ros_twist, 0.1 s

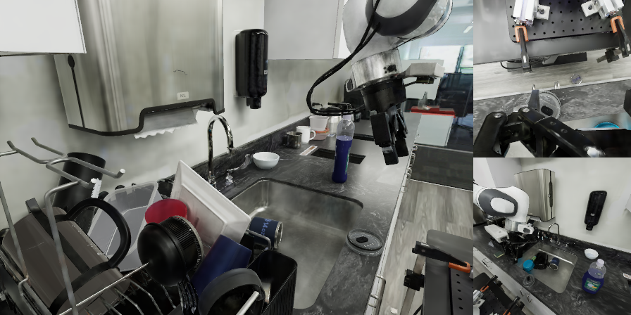R 55 278 251, -12 -37 -92, -99 13 7, 88. Camera -572 251 447, 77 54 -33, 57 -82 -1

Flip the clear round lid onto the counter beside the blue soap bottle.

twist: {linear: {x: 0.068, y: 0.021, z: -0.101}, angular: {x: -0.34, y: 0.26, z: -0.53}}
gripper: {position: 0.088}
